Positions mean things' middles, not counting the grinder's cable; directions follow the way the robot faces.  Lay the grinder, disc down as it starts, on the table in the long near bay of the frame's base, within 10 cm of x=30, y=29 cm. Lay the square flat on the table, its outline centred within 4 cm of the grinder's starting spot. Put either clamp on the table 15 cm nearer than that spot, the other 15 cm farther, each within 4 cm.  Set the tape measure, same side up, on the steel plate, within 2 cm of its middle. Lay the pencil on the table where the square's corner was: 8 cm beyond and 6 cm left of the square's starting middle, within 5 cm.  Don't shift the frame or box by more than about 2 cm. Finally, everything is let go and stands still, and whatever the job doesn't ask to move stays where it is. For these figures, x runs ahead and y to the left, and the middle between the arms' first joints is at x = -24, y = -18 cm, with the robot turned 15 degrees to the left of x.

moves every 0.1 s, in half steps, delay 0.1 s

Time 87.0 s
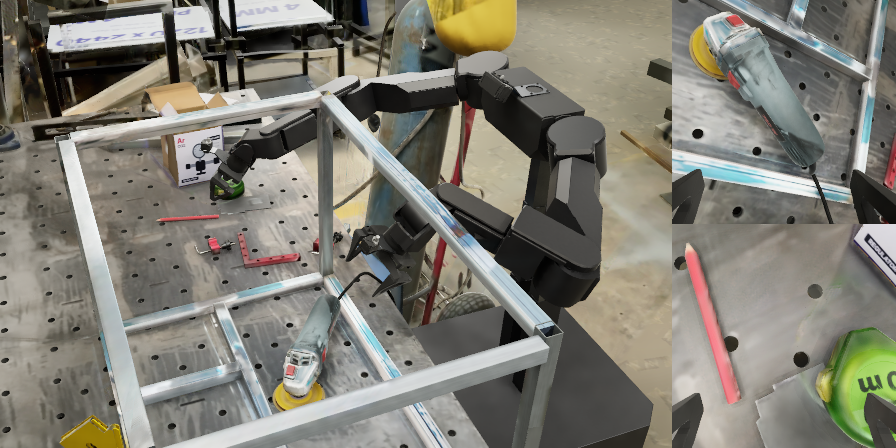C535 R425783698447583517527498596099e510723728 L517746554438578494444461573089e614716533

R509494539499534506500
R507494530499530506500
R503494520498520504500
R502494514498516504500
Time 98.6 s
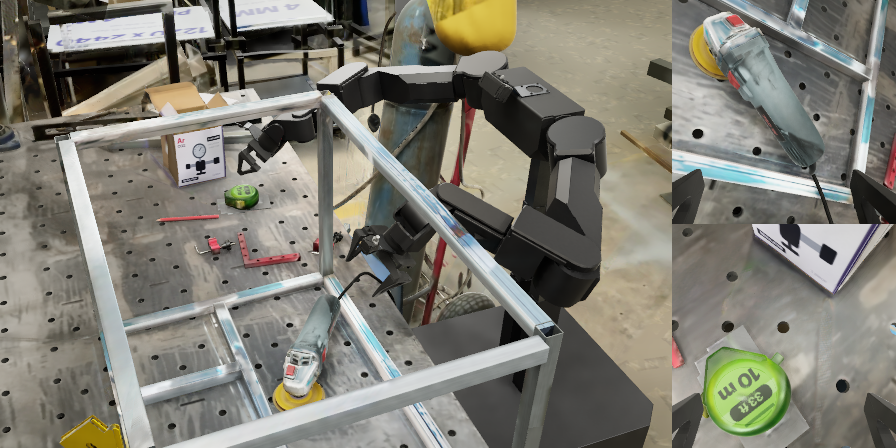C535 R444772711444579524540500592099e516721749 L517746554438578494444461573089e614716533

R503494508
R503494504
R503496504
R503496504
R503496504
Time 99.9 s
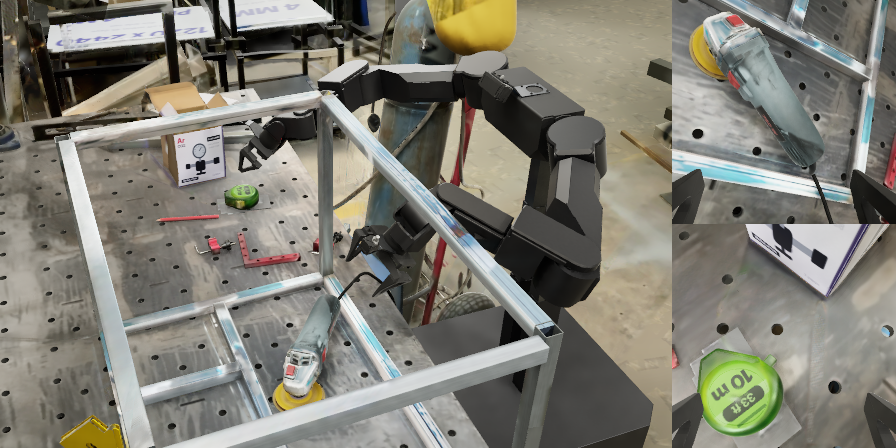C535 R444771712444579524540500592099e517721751 L517746554438578494444461573089e614716533

hold
hold
hold
hold
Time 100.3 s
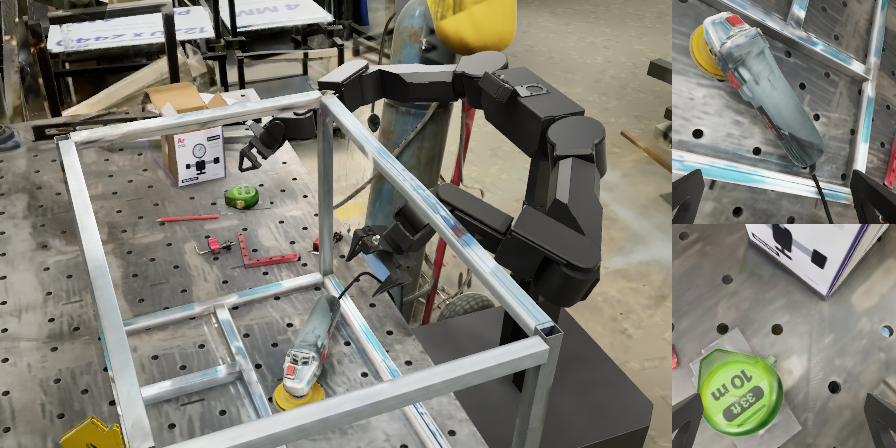C535 R444771712443579524540500592099e517721751 L517746554438578494444461573089e614716533

hold
hold
hold
hold
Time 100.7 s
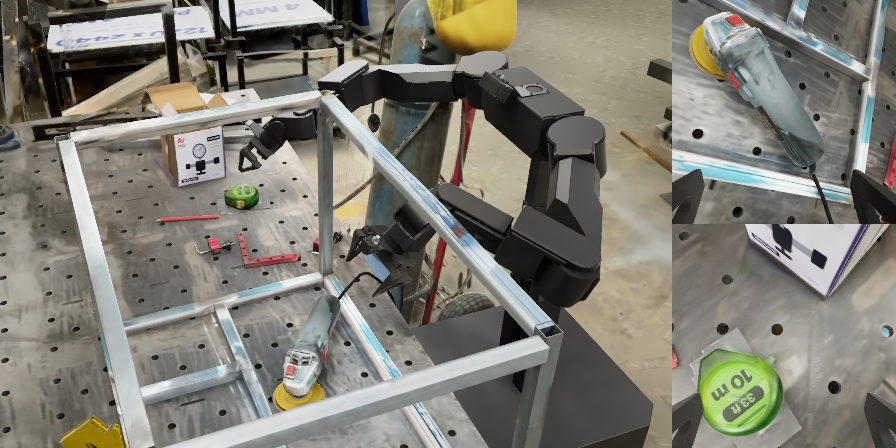C535 R444771712443579524540500592099e517721751 L517746554438578494444461573089e614716533

done
